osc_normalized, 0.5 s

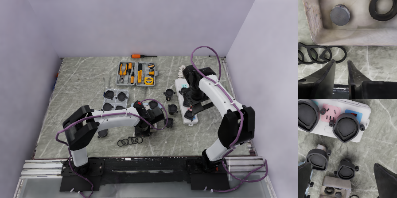R 268 -235 140, 7 -24 -97, -95 -31 1, 88. L 152 17 44, 24 4 -97, 1 -100 -4, 17. Camera -185 -1 953, 52 -2 -85, -2 -100 1

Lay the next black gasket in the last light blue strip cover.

[0.000, 0.000, 0.000, 0.000, 0.000, 0.000, -0.99, -0.019, -0.013, -0.021, -0.011, 0.001, 0.009, 0.61]
